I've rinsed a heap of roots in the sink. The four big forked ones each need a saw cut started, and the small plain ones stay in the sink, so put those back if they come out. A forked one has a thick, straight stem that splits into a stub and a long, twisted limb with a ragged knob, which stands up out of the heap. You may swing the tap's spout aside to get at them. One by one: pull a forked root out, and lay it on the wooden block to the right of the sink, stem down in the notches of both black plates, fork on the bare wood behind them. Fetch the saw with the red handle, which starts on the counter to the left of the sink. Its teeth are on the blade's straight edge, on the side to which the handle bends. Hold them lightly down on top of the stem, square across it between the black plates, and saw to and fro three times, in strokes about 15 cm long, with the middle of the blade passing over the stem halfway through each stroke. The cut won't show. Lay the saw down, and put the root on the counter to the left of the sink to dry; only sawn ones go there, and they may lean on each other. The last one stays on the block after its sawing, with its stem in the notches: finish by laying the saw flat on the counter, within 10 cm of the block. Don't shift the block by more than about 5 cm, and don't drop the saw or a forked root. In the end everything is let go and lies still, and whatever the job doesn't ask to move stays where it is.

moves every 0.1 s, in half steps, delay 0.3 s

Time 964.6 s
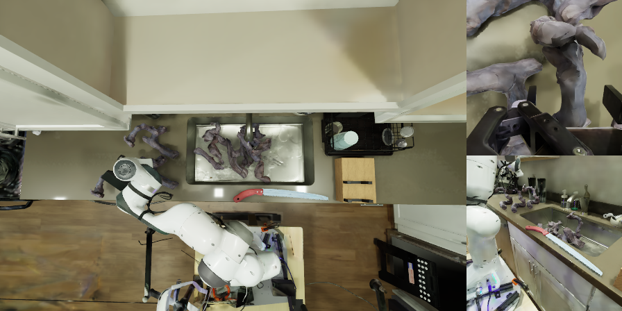C583 R361750260458591508430463561071e484679184

R623476490503510500500
R619508488503510497500
R616522490504510499500
R616522496506512501500
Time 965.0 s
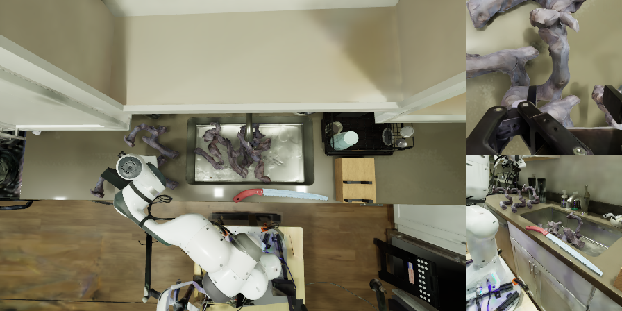C583 R373733262455589508433460562071e490673175

R614520500507514502500
R617518500507514502500
R617516500507516502500
R614514500507516502500
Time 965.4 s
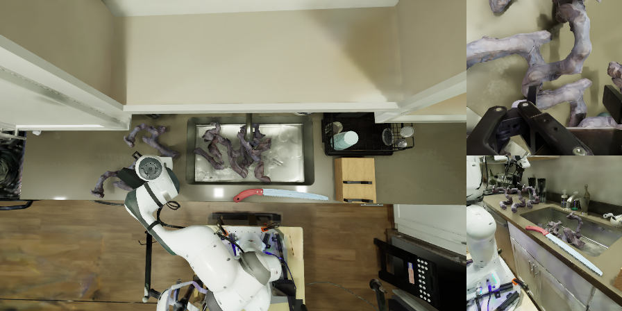C583 R387733262453588509436459565071e494668164

R614516500507514502500
R614518500507514502500
R612520501507514502500
R612522501507514502500
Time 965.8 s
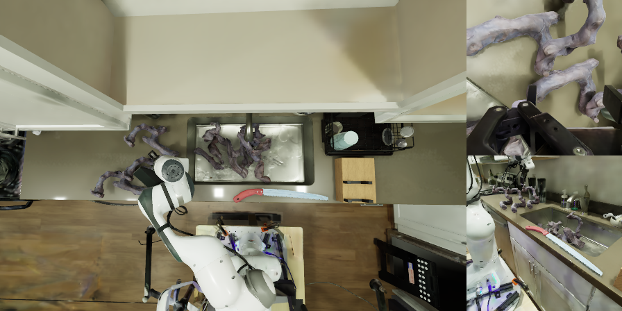C583 R402734264451586513441456568071e496666153

R612522501505514503500
R609522501504514502500
R609524501504514502500
R609526501504514502500
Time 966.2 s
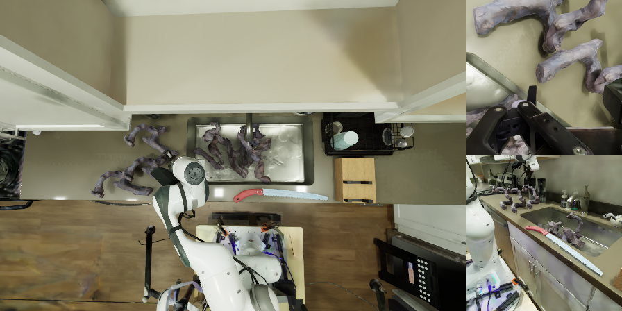C583 R417734265449584517446453570071e498665145

R608526499503514503500
R608528499503514503500
R607528498503512503500
R604528498501512504500
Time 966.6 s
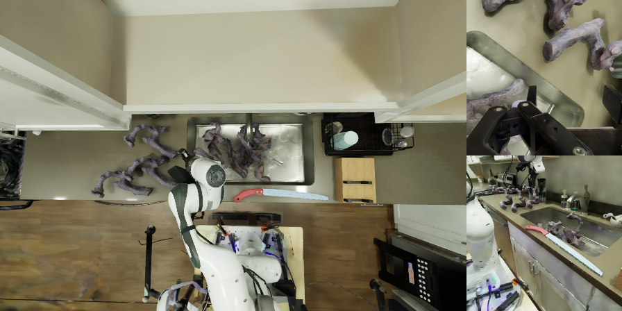C583 R432736267447582522452450572071e500665139

R604528498501512504500
R604530498501512504500
R603530496501510504500
R601532495499510506500
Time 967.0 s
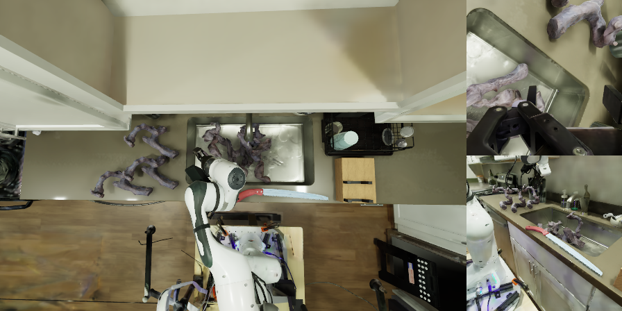C583 R447738269445580526458447574071e501665136

R600532493499510506500
R597532493497510505500
R597534493497510505500
R597534493498508507500
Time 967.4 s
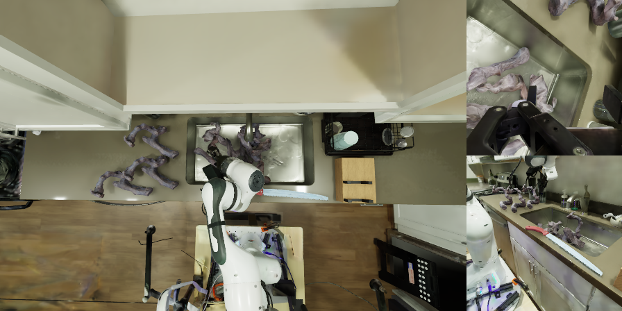C583 R462740271444577530464444575071e503665134

R596536494498508507500
R594538495498508507500
R594542498496508508500
R592544499495508507500
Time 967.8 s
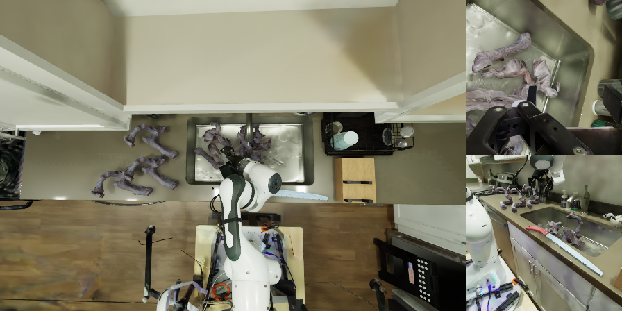C583 R476743272443575534470442576071e504665134

R592546502495508507500
R592548502495508507500
R591548503496508508500
R590548506495508509500
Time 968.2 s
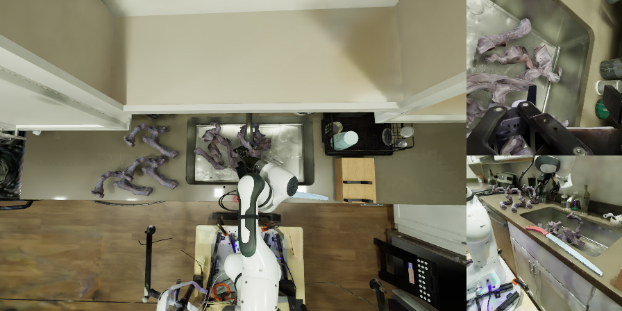C583 R490746272441572537475440576071e506665136

R591548511495508509500
R589548515495506509500
R584552530496506511500
R578558542496508511500
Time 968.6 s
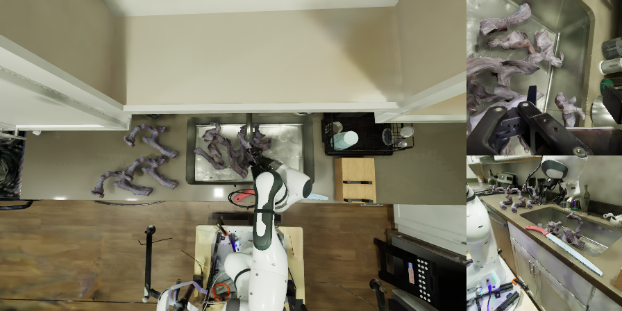C583 R504751273440569541481439577071e508664140

R570564548496508511500
R555570561495506509500
R541574570495506509500
R531576576495504509500
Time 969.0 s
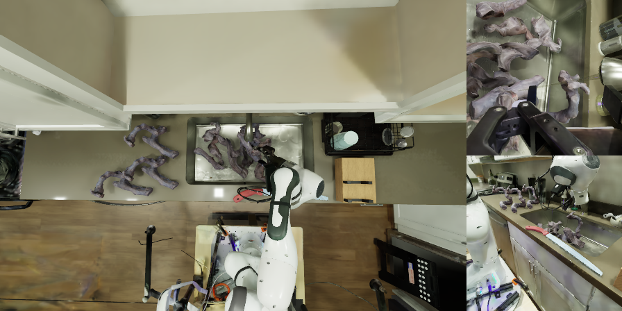C583 R516756276439566544488437577071e511664147

R517578581495504509500
R508580586494504508500
R501578587494504508500
R492578589495504507500
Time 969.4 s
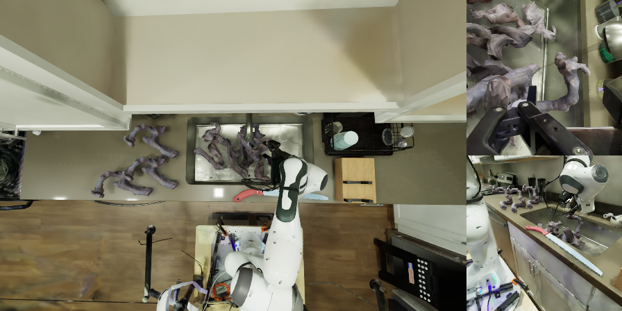C583 R522764285438563547494436577071e515666160

R488576587494504505500
R489572581495504504500
R493564568494504502500
R494554559496504501500
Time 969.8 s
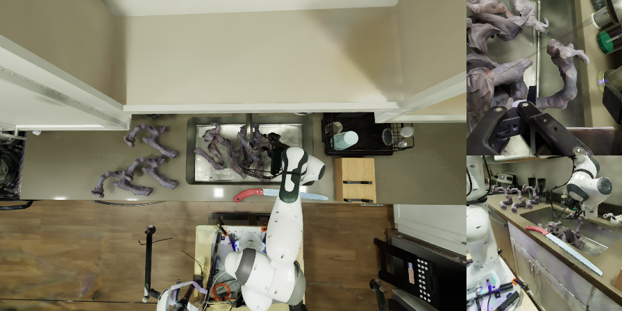C583 R522772296436560548499436577071e518671173

R495546551494504499500
R494538543
R495536538
R495534532494504499500
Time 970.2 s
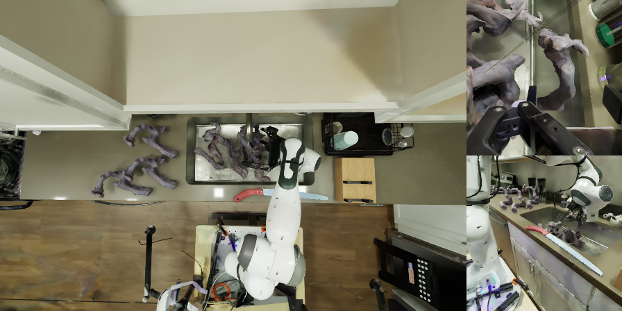C583 R520778305435558549501437577071e519675183

R497532528494504499500
R497532525494504499500
R496532524494504499500
R496532524494504499500
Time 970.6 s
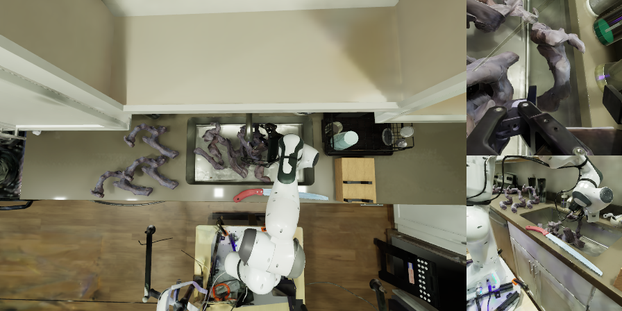C583 R519780310435558549502436577071e520677187

R497530518494504499500
R499528514493504498500
R499526508493504498500
R499524506493504498500
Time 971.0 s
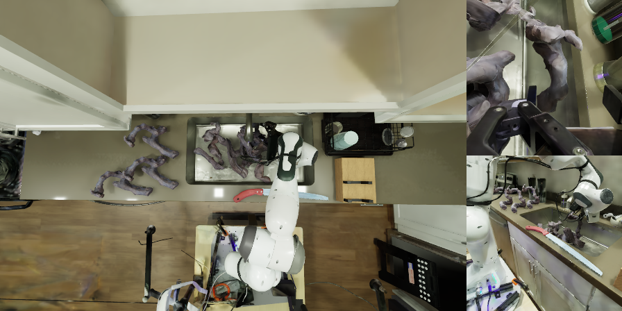C583 R518781312434557549502436577071e520679189

R499522506493504498500
R501522504493504498500
R500520503494502499500
R500514503
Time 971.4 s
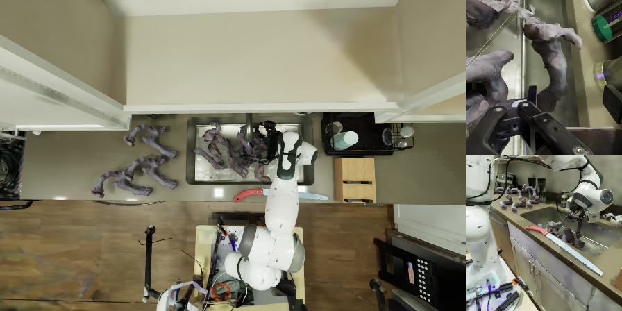C583 R518782313435557550502436577071e520679190

R501508502
hold
hold
hold
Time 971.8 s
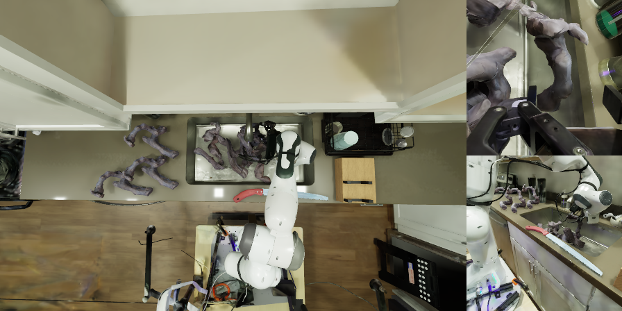C583 R518784314435558549503437578071e520680191

R499498496
R501500494
R499500496
hold
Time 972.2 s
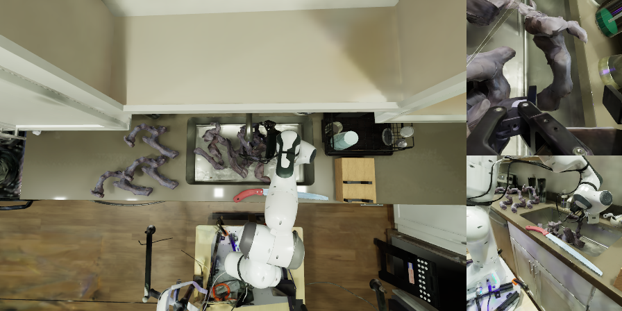C583 R518785314436559549503438578071e520681191

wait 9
R482516512
R463534528498500501500
R464536529
R462544539
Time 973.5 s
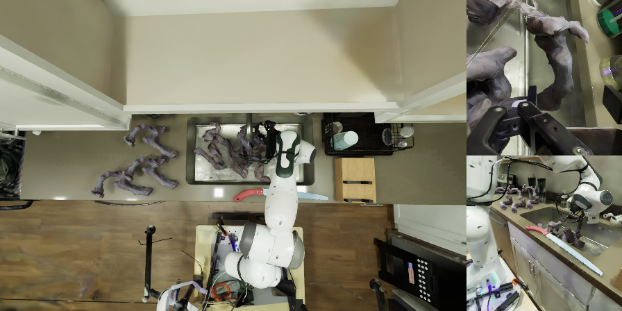C583 R518785314436559549503438578071e520681191

R462546549
R468542549
R471538547
R482526538
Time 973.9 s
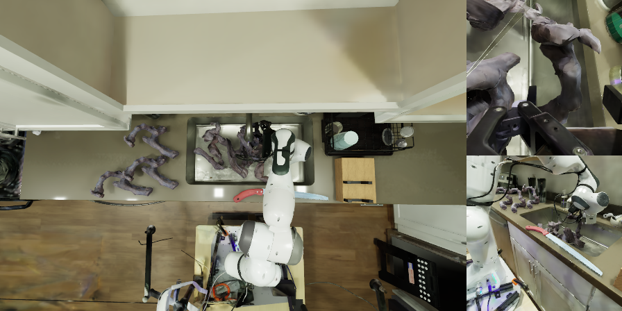C583 R513789315435560547501439579071e520682193

R493516532
R499508527504504502460
R501506523504504502460
R501506520504504502460
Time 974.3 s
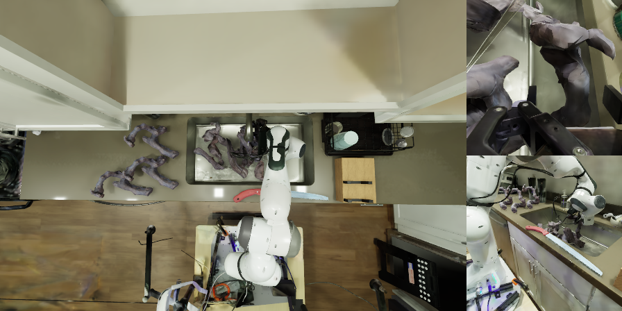C583 R508793319435560546501440580071e519685197

R501506520503502500460
R500508516503502500460
R500506513502500499461
R499504506502500499469
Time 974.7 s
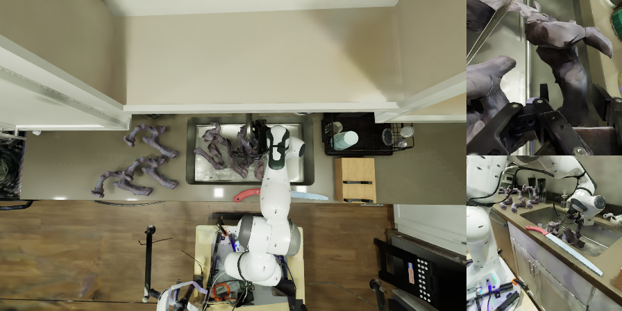C583 R508793320435559547503440580044e519686198

R492502499501498502471
R490500498500498503471
R489500496500498503471
R489500496
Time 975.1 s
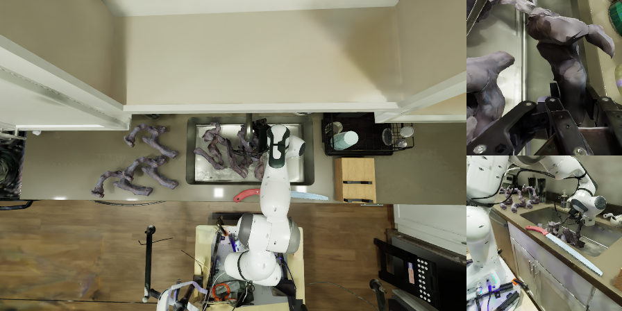C583 R509794322436559549503439579030e519687199

R491500495
R491500495
R491500495
R502484490
R514470486
R528454480
R538440477
R544426472
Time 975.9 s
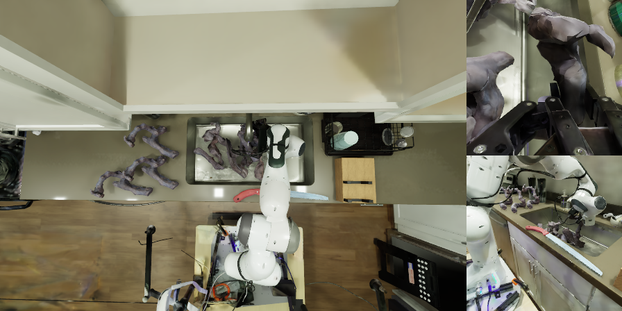C583 R509794322436559549503438579029e519687199

R552416468
R565408462
R574404455
R580402450
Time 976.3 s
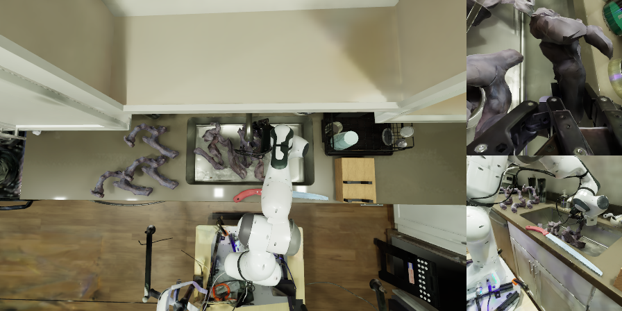C583 R513791322435558549503438578027e520686198

R583402447
R578402444
R572400443
R566390441
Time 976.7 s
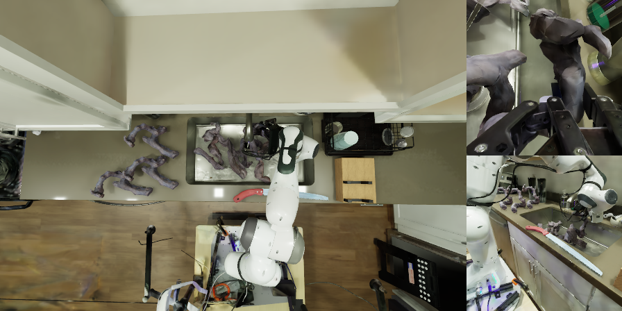C583 R522782319435558549503437578027e522683194

R562382439
R553368436
R548358432
R541350430
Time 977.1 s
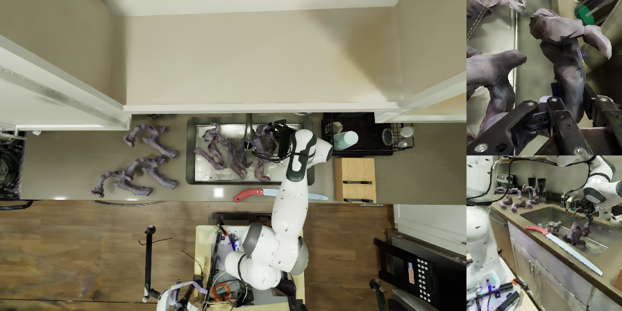C583 R532771314435558549503437578027e523679188

R535348430496502498490
R534350428
R531354428
R533356427
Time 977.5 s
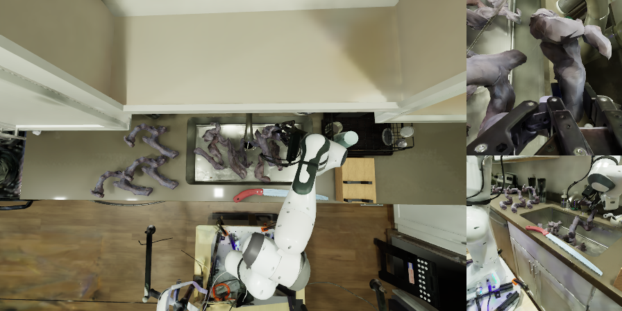C583 R538754308434557549502437577027e523674180

R534358428494504499490
R528394443494504499490
R523432458494504499490
R517466470493502498490
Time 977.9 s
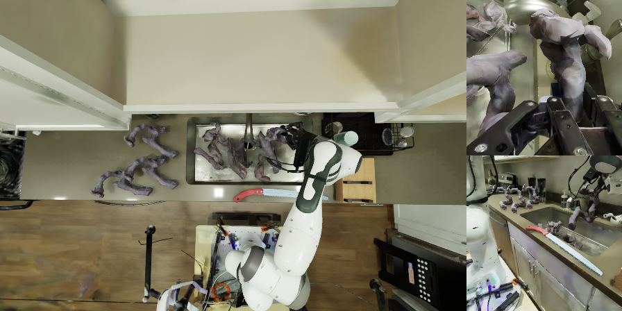C583 R541735301434557549502436577027e521670171

R514484476493502498490
R514486479493502498490
R515486480493502498490
R512484483
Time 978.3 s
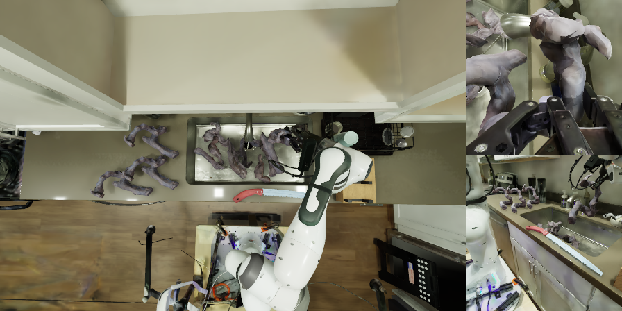C583 R543726298435557550503436577027e520668166

R508482488
R504486492
R497492497
hold
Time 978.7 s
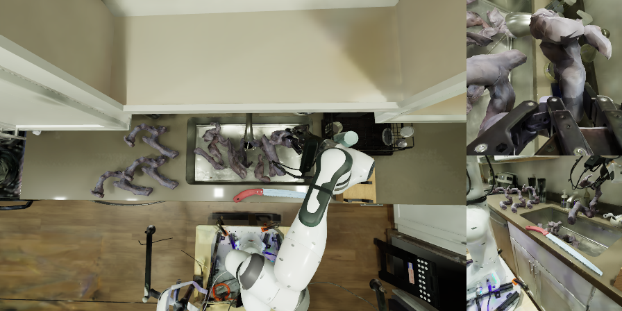C583 R544726296435559549503438579027e521668165

R497504503
R500504503
R501504502
R503504500
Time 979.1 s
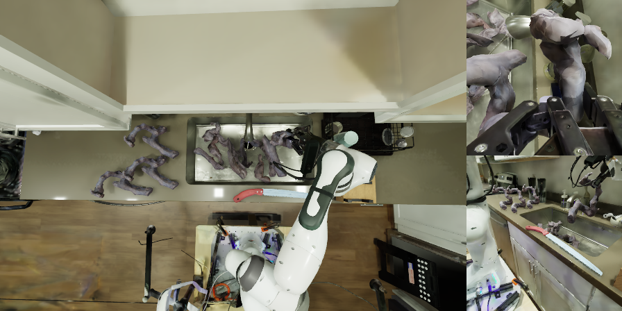C583 R544724295436559549503439579027e520668164

R501504502
R501504502
R501504502
R501504502
R501504502
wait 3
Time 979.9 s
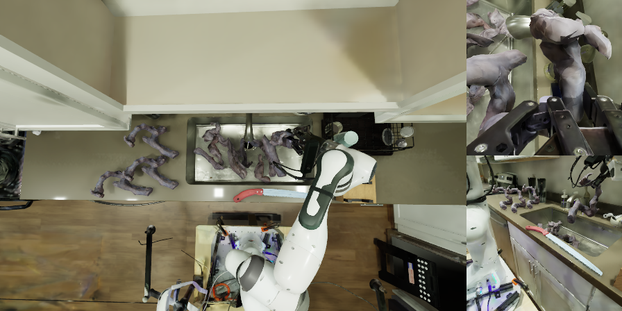C583 R544724295436559548503439579027e520668164

hold
R524496485500504497490
R547492469499506493490
R567486453497510490490
R577480442497512487490
R577476437497514487490
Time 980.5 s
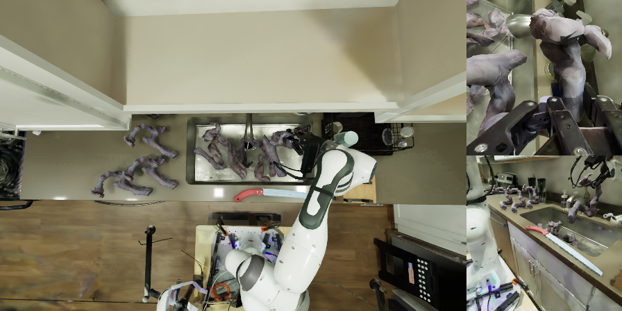C583 R546724295436560549503439579027e520668164

R575474436496514488490
R573478438497514490490
R572480439495514491490
R572482443494514489490
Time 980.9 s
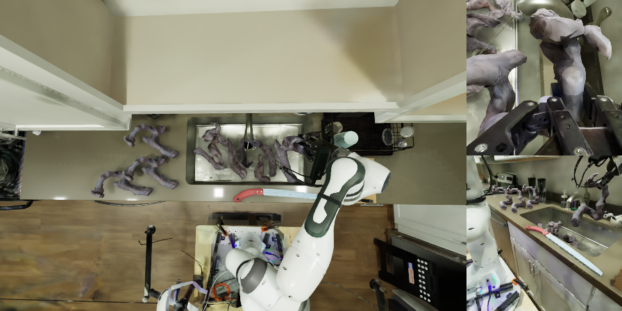C583 R558723288443564551504440580027e521667161

R574482445494514489490
R576480448494514489490
R581478454496516488490
R585476459496516488490
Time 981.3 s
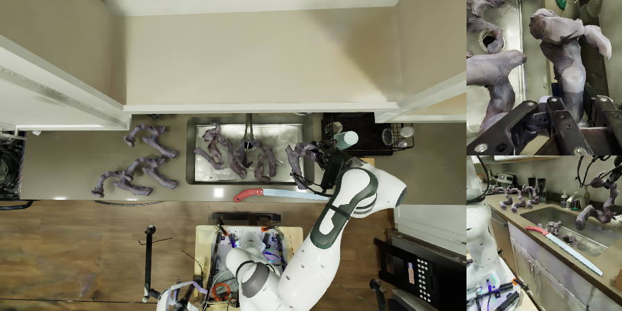C583 R571721280451569554506441581027e521666157

R587474465494516487490
R591474469496516485490
R595474474496518485490
R599476479496518485490
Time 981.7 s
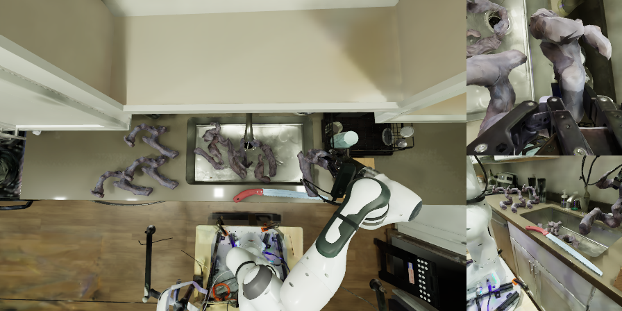C583 R583719272459573555509443581027e521666155

R602480486495518484490
R606482491495518484490
R607482495495518484490
R611482500495518484490
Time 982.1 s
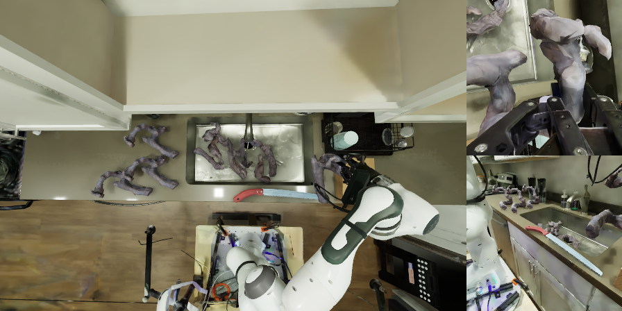C583 R596715267469576557512443581027e522666155

R612480501495518484490
R615480504495518484490
R614480510493518482490
R615480514493518482490
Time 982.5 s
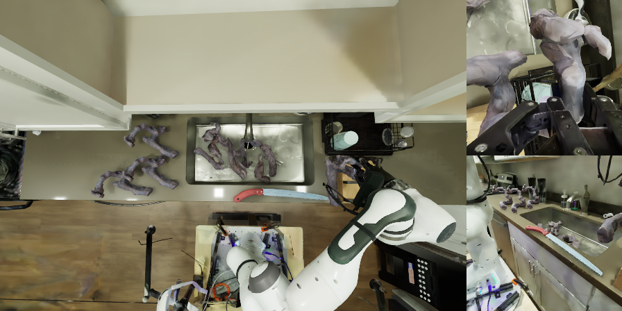C583 R610713264479578558515444581027e525667157

R609480517493516482490
R587484514496512485490
R578484516496512488490
R570484516496510488490
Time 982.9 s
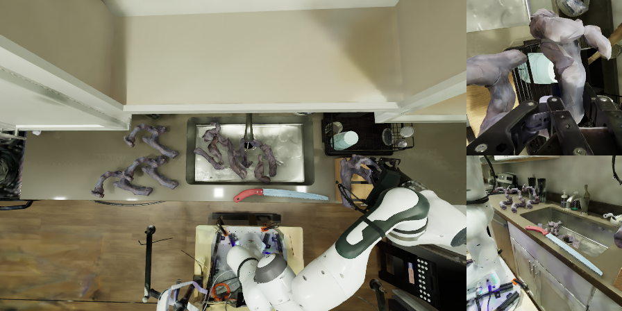C583 R625711263489581558518444581027e530669162

R564484515496510488490
R558486514497508490490
R551486512497508490490
R546488512497506490490
